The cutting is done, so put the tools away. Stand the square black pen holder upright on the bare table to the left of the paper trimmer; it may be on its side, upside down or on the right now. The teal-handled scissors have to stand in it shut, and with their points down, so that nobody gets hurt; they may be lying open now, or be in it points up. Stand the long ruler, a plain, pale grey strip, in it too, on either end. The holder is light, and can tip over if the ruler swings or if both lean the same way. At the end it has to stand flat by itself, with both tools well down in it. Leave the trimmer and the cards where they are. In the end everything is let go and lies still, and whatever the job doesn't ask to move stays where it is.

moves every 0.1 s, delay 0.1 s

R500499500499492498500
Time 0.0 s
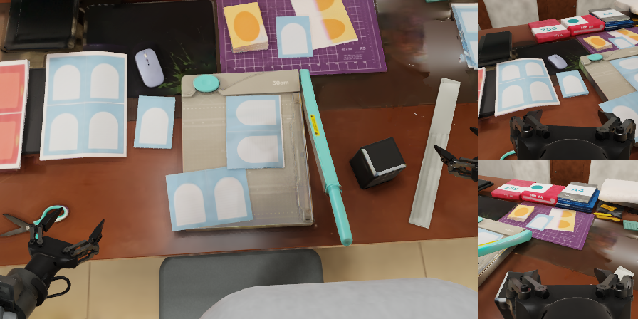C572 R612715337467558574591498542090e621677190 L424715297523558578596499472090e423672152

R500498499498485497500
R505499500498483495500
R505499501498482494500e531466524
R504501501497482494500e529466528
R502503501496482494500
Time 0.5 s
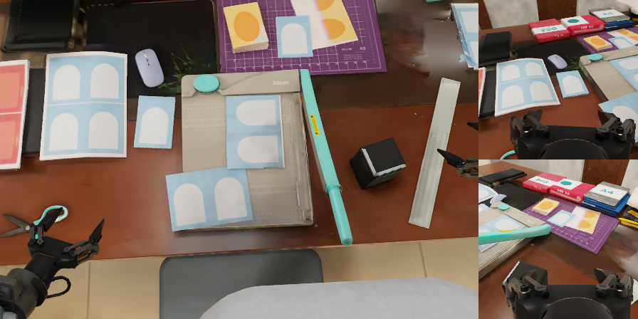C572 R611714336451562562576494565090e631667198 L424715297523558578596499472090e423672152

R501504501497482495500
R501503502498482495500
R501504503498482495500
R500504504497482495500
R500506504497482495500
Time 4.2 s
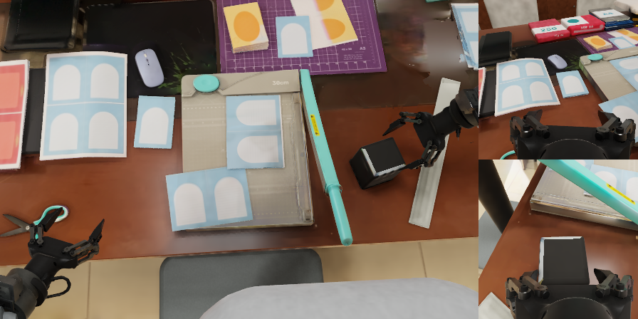C572 R588745335446582484469499595090e629623277 L424715297523558578596499472090e423672152

R487519493
R493510497500500500460
R497504497500500500460e501505499
R499501499500500500460
R500501499499500501460
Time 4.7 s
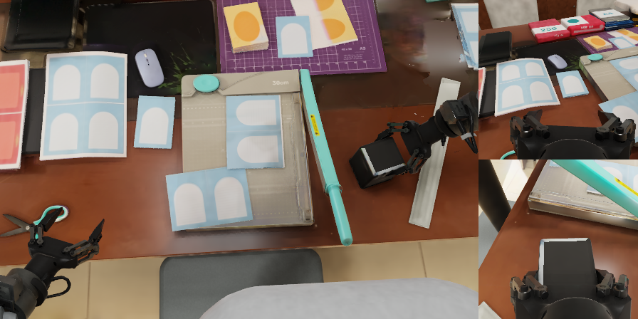C572 R583750333446582484469499595081e629625278 L424715297523558578596499472090e423672152

R500501499499500500460
R501479499
R500456499
R499464504
R499485505
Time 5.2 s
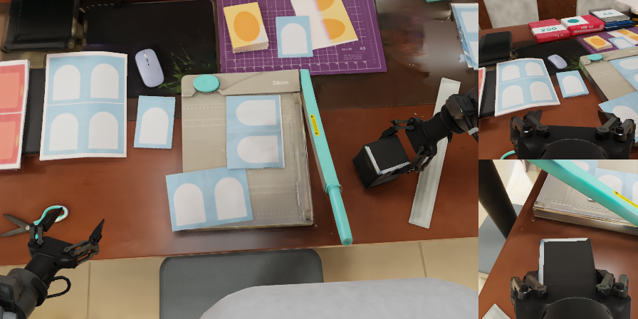C572 R584742332446582482469500595081e631622275 L424715297523558578596499472090e423672152

R500498500
hold
hold
hold
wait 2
R496485503504498501490 L497504502499505501460
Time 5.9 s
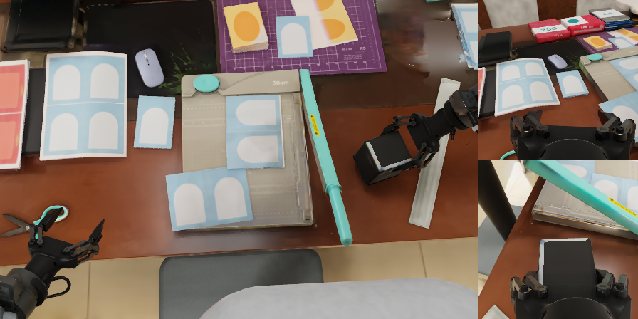C572 R583740332446582483469500595081e632621273 L424715297523558578596499472090e422672153

R491472506508495501490 L495507503499510501460
R488463510510495502490 L491509505499511502464
R491474508507497501490 L492507503499507501483e472488509
R490475506507496501490 L493507503499508501493e470486510
R487471506509494501490 L493510502498510502500
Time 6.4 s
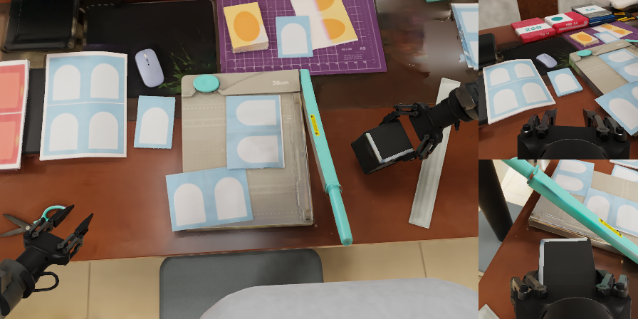C572 R580728335446583489463489592081e635618267 L423718298534559573591500458044e410670157

R483464509512493501490 L490511503498511502500
R489476506508496501490e507502485 L493506503499507501500
R486477505508495501490 L492507504499508502500
R484475505510493500490 L493509504499512502500e471489521
R481472506511492501490 L490510504499511502500e472489522
